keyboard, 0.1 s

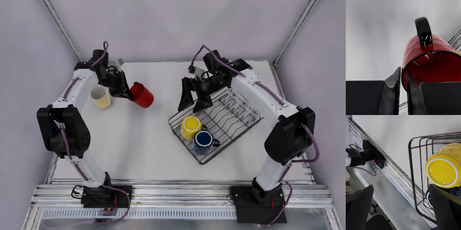R 41 634 400, -71 70 -1, 66 68 32, 86. L -210 693 511, 43 83 35, 89 -46 -1, 6. Camera 858, -2 86 50, 100 3 0

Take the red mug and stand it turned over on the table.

R> f4 i1 q1 l2 L> a8 f6 w6 j3 x6
